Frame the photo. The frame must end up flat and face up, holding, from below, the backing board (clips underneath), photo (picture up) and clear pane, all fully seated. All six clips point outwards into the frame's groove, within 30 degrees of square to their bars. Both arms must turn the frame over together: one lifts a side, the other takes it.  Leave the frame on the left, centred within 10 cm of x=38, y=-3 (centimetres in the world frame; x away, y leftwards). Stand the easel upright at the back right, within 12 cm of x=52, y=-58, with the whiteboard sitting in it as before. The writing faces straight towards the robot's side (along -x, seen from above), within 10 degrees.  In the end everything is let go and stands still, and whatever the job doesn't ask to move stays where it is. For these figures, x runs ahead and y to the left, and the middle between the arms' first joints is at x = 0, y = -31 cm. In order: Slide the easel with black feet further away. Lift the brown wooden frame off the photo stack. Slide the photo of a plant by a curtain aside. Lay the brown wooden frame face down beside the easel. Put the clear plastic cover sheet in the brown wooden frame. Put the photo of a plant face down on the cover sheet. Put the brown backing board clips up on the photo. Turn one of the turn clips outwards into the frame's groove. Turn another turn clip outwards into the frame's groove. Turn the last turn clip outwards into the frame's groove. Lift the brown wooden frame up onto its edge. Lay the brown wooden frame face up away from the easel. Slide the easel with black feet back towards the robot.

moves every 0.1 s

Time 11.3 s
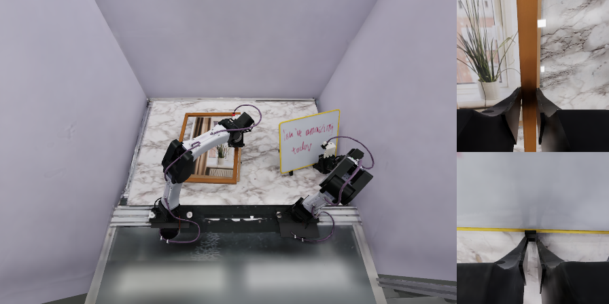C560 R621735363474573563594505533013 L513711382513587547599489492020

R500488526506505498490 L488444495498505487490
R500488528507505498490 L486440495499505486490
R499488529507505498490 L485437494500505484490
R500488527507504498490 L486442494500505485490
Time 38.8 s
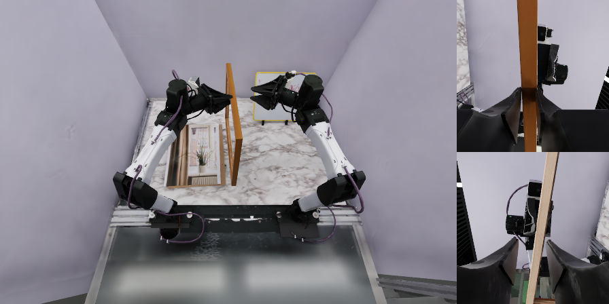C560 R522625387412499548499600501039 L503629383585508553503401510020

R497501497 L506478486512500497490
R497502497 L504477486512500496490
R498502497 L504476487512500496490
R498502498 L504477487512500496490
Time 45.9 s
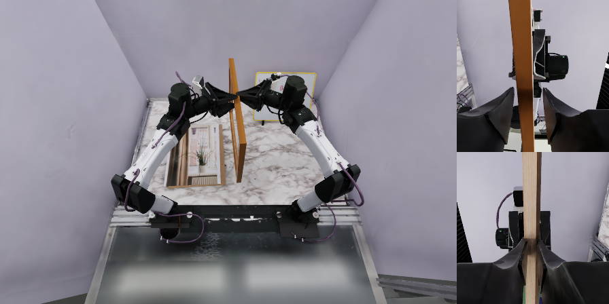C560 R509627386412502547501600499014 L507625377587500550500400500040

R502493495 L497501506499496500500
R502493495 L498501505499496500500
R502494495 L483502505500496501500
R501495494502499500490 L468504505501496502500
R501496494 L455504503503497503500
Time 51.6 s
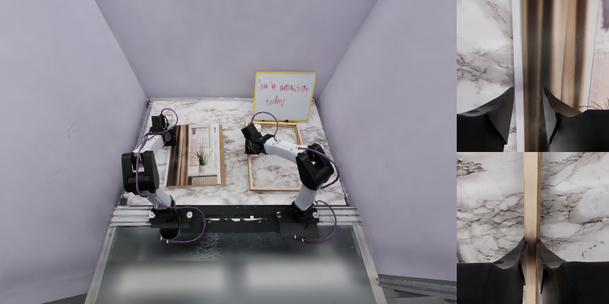C560 R530730383492583555600508502014 L422725395497579561600500505040

R515528482492499491490 L500502497
R515527482492499491490 L500502497
R515527482492499491490 L500502498
R515527482492499491490 L501502498
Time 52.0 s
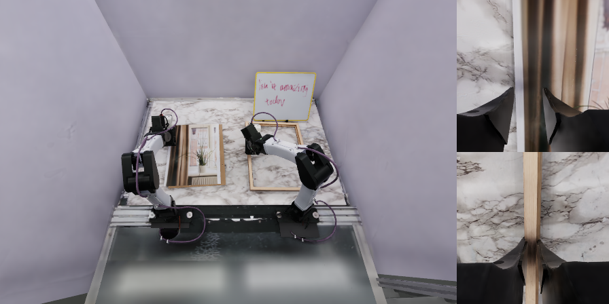C560 R530731383493583555600507502014 L422725394497579561600500506040

R514525482492499492490 L501501498
R512520483493499494490
R509512486494500496490
R506506490495501498490
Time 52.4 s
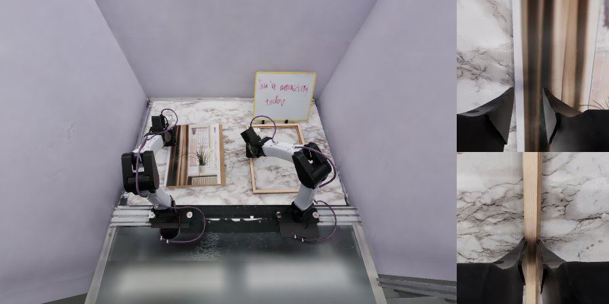C560 R532736381497585552600501504014 L422725394497580560600500506040

R504503492496501499490
R504503493496501499490
R504503493496501499490
R504503493496501499490
R504503493496501499490
R504503492496501499490
R504503492496501499490
R504503493496501499490
R504503493496501499490
R504503493496501499490
R503503493497501499490
R503502494497501499490
R503502494497501499490
R503502494497501499490
R502502495
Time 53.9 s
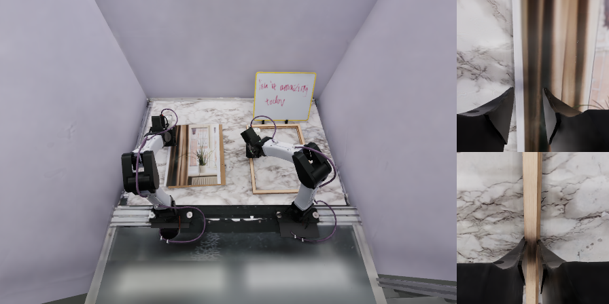C560 R533736380497586551600501503014 L422725394497580560600500506040

R502502496
R502502497
R501502498
R501502498
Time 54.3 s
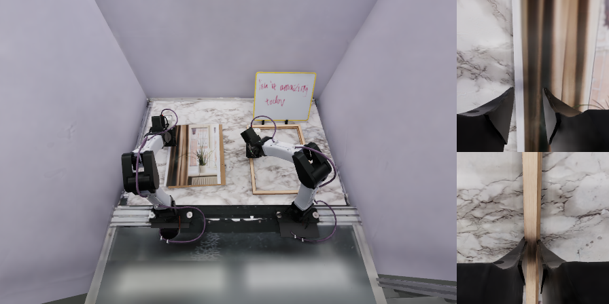C560 R533736380498586551600501503014 L422725394497580560600500506040

R501502498
R501502498
R501502498
R501502498
R501502498
R501502498
R501502498
R501502498
R501502499499499500514
R501502498499499500511
R501502499500499500510
R495495511505499502500
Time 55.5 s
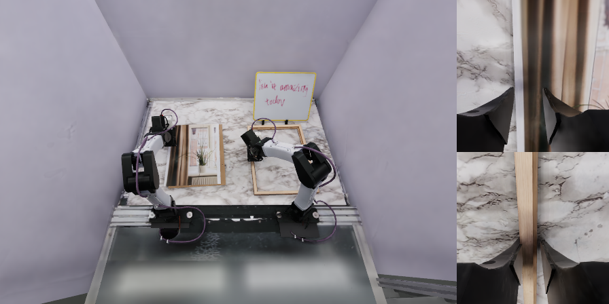C560 R535739375500590543600498503025 L422725394497580560600500506040

R492491517508499503500
R492491516508499503500
R495484513506499501500
R498478509504499500500
R492465514507500503500
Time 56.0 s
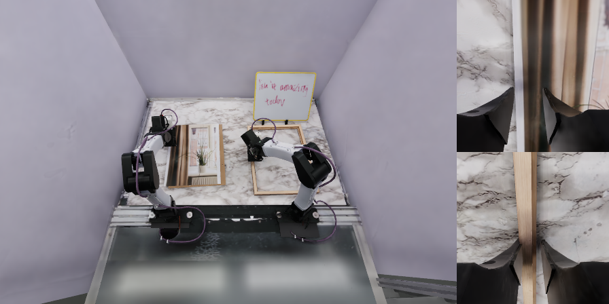C560 R536739373502591541600497503025 L422725394497580560600500506040

R484451522510500508500
R477443530515501512500
R467446535519503520500
R462454535520505526500
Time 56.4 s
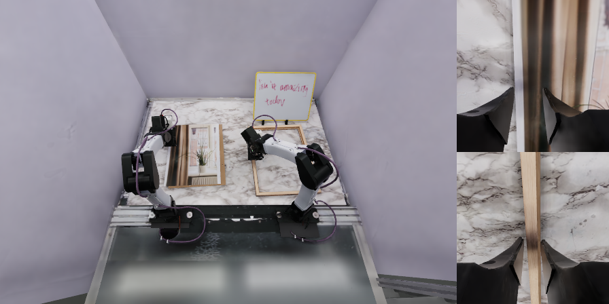C560 R535733374499591541600500501025 L422725394497580560600500506040

R458462535521505530500
R455465535521506533500
R455465536521505535500
R452459539523505537500
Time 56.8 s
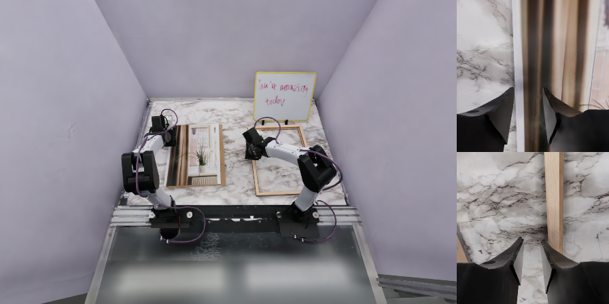C560 R527733375484587546598520495025 L422725394497580560600500506040

R450457540523505538500 L500499503502500500500
R450452540524504539500 L500497505503501500500
R458450539523503532495 L500497505503501500500
R458447539523503533495 L496502507504501500500
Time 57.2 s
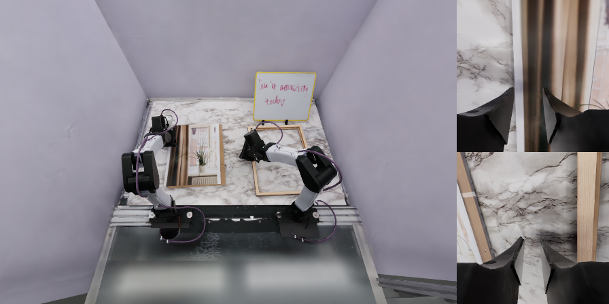C560 R519734377468579552590542492022 L422726394497580560600500506040

R458446539523502534500 L491509507504500500500
R456447539523502537500 L490518505
R456449538523501537500 L489523504502500500500
R457455538522501536500 L494525504
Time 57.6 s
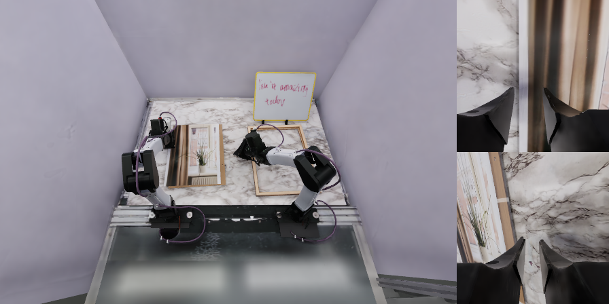C560 R511731380452566558578562493021 L420730393495579561600501508040

R460462536522500535500 L497523505500502499500
R466474532520499531500 L499517506
R471479530519499527500 L499512507
R476473529518500522500 L499509506
